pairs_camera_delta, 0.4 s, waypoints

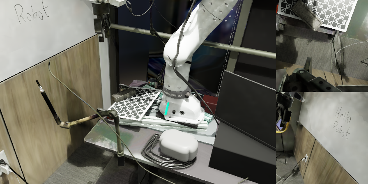R -152 -239 1101, 7 90 42, -16 43 -89, 88. Camera 790, 0 -84 -55

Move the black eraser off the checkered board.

position x=+10 y=+99 z=+83 rotation rx=+4.8 ry=-17.9 rz=-25.6
